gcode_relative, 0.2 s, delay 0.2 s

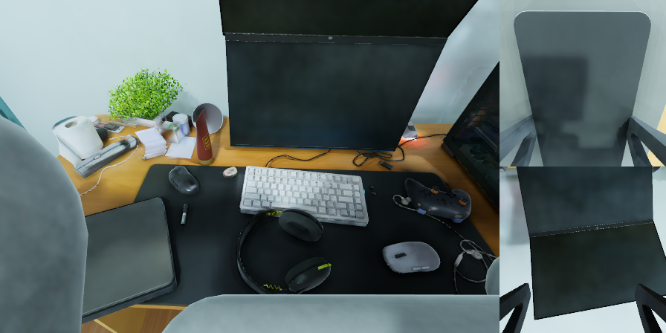R 243 -249 421, 92 14 -36, -10 99 13, 89. L 266 480 63, 0 0 -100, -36 93 0, 74. Base. Camera 64 59 533, 72 0 -70, 0 -100 0

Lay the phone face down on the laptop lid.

T1 G91 G1 X0.0 Y0.0 Z0.0 A0.0 B0.0 C0.0 S89.3
T2 G91 G1 X0.4 Y-0.1 Z-0.7 A0.0 B0.0 C0.0 S32.4
